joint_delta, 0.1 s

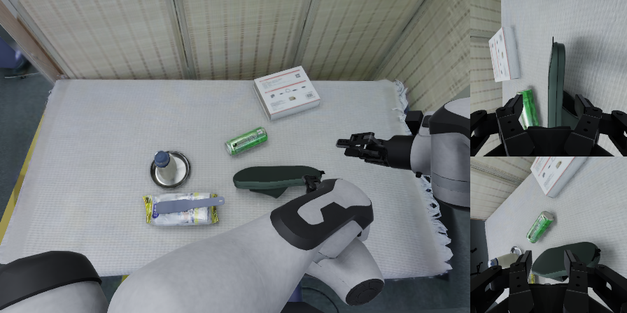R joints -14 -6 -10 -140 57 123 -88, 492 -319 249, 37 62 -69, -17 -68 -71, 42. L joints -43 20 -17 -122 78 134 -82, 403 -230 155, 71 5 -70, -69 -10 -71, 65. Camera 213 -28 869, 37 0 -93, 1 -100 1

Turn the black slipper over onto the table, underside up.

R500500500500500500500501 L499420481460445484544499
